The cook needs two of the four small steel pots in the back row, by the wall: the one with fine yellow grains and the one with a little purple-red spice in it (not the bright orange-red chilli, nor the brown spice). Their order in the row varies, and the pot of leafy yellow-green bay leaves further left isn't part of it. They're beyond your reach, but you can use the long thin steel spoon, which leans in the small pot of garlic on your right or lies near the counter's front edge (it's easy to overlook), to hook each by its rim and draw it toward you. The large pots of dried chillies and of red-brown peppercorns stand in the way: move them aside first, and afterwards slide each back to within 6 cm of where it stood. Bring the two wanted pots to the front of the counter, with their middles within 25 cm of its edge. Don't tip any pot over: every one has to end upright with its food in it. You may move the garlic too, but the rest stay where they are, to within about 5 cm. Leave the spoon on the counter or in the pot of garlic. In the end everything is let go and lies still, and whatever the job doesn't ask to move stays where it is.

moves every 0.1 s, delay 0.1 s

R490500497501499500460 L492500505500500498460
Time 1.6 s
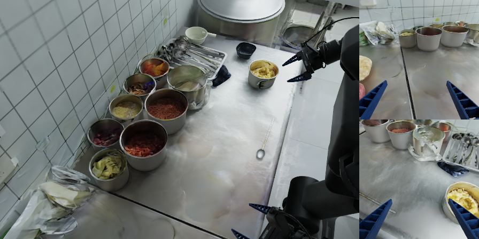C550 R618727508419559502501498600101e709697453 L546728342425527560563502578101e662693306

R480501493501497500460 L485500511500500496460
R461500486502494500460 L468498521501500494460
R448500482503493499471e486505526 L454499527501500492472e439500446
R438499477504491500484e479507532 L451496536500501492485e430517465
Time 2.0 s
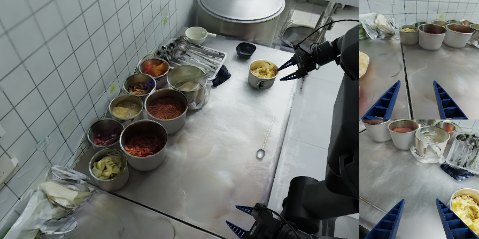C550 R608728505420560500497496600051e705699457 L536729346426534558560495580051e652694297

R436500475505491500495 L451497541501501490495e429538495
R435500474504491500500 L446496544502499490500e424550516
R435499474504490500500 L443495544502497490500e420547528
R435500475504491499500 L447495544503496492500
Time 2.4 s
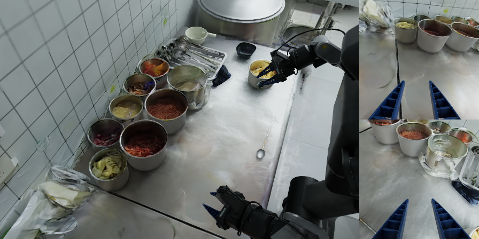C550 R583729497422562495487491599041e693703470 L518730360431544558557484580041e625706294

R435501475504492499500 L450498542503495492500
R435501473504493500500 L453501543503494492500
R436503473504494500500 L453502544504493492500
R436504472503494499500 L455505545505492492500
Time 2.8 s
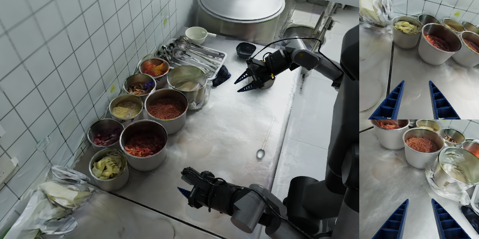C550 R561730489423564492479486597041e674707480 L500731374432551553548475584041e601716307

R436504472503494499500 L456506545504491493500
R436504472503495500500 L458507546504490493500
R437505472503496499500 L458507546504489492500
R437505472503496499500 L461507543504490493500
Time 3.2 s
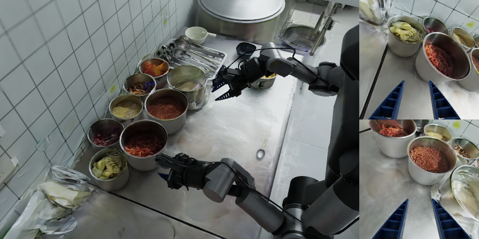C550 R533734478426566491471481594041e646709479 L479735393431556545529464589041e581715331

R437505472504497500500 L463505541504491494500
R441506473503497500500 L474505530503493496500e472478522
R444505473503497499500 L482501521502495498500e478481508
R459502482502498499500 L492502507
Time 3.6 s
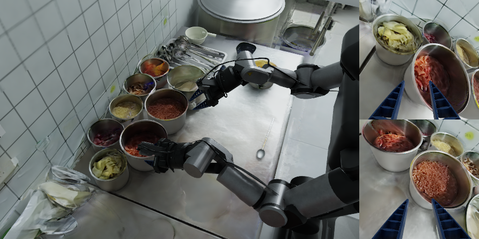C550 R509738468427568491468477592041e624705473 L466738407430560540514457589041e569708345

R471500485502498500500 L498499503
R486500494
R495499496 Le495496494
Le495496494
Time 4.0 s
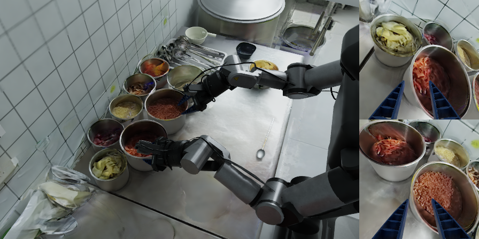C550 R499739464427568491466475591041e614701468 L465738408430560539513457590041e567706345

hold
L500499502
hold
hold
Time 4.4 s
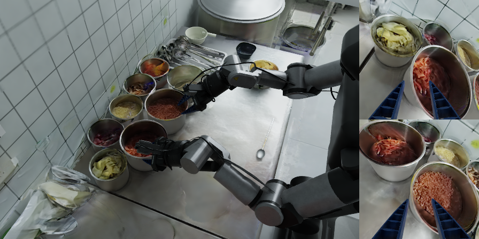C550 R499739464427568492466475591041e614701468 L465738408430560538513458590041e566706344

hold
hold
hold
hold
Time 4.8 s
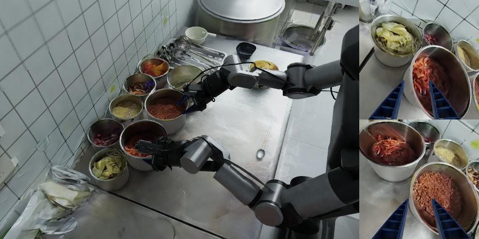C550 R499738464427568492466475591041e614700468 L465738408430560539513458590041e566706344

hold
R496505497 L494507502
R491510495 L488514505
R487516492 L484521507499501499500
R485518492 L482523509e484480512
R484520491 L483520507e484479512
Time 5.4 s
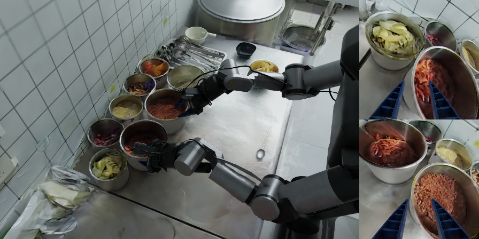C550 R495742463427568492466475591041e611700466 L460743410430560539513458590041e564703347

R484519491499499500500e483486492 L485516504
R487515492e485486494 L493508503
R490512498 L499502503
R494506497500500500494 L500500502500500500494
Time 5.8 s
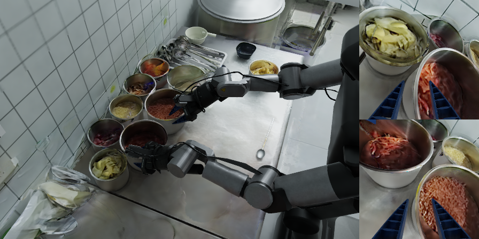C550 R489750459427568491465475591041e605695462 L454750412430561539513458590041e559696352

R498502497500500499494 L501500501500500500494
R500500499500500500487 L501500501500500500487
R500500499500500500487 L501501500500500500487
R501501499500500500487 L501501500500500500487
